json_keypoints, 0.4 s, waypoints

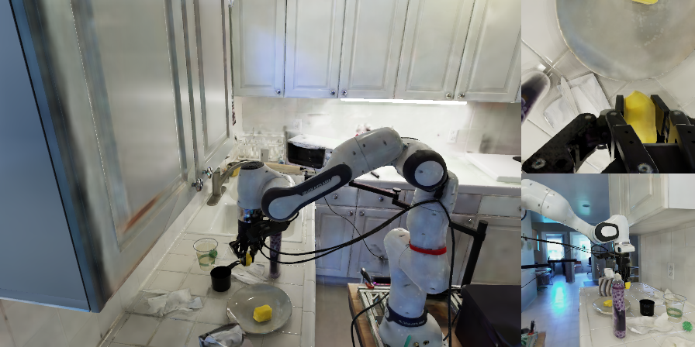R 535 -42 152, 5 -1 -100, 79 61 3, 26. Camera 473 861 820, 2 -93 -37, -100 -2 0
{"arm": {"points": [529.2, -40.3, 271.7, 517.3, -55.7, 151.1, 553.7, -27.7, 152.6]}}

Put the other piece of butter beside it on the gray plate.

{"arm": {"points": [506.4, 15.8, 205.5, 487.6, 4.5, 85.4, 527.6, 26.0, 85.7]}}
